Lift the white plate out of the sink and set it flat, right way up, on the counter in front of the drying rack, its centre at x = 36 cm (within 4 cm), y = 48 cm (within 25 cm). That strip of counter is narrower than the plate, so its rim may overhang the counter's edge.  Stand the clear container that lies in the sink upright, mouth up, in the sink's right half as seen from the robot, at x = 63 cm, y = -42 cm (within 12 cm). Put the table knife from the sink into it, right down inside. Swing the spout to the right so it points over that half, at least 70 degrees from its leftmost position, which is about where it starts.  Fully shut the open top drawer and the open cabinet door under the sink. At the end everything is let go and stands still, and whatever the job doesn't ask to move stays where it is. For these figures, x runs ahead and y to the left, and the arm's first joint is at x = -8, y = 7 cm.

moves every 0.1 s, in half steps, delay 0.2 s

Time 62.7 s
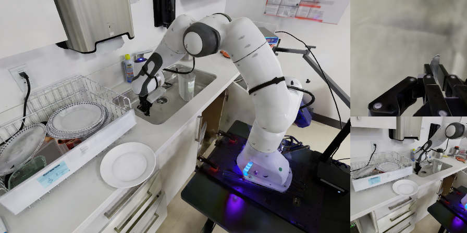C540 R460683476504600500448502415015e531546414

R585366550512476460490
R587366546510472459490
R587372544508470459490
R585376546508470459490
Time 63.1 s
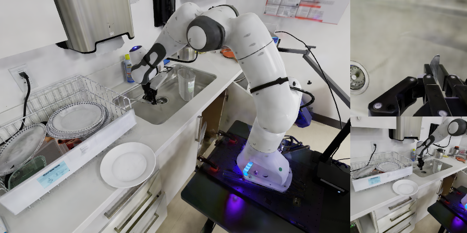C540 R472665485524597507458517411015e533540411

R585378546508470459490
R583378545506470458490
R583376545506470458490
R583376545504470457490
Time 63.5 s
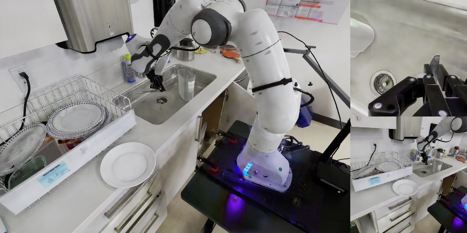C540 R484649492541590516473529408015e536536408

R581376544504468457490
R580378546505468456490
R578380548505468456490
R575390551502468457490
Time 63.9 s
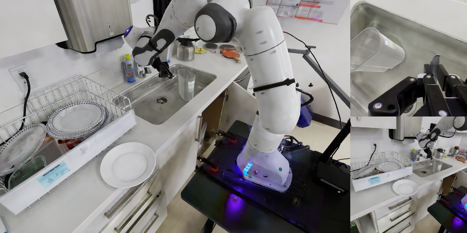C540 R498631501558577527493538408015e538532405

R572398552500468456490
R569412558498468456490
R564424560496468455490
R555440562496468455490
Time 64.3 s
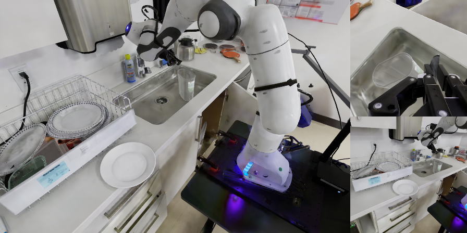C540 R510612513570559541518542411015e541529403

R548450564496468457490
R533468545493474467490
R524480555492474469490
R520488566491472466490
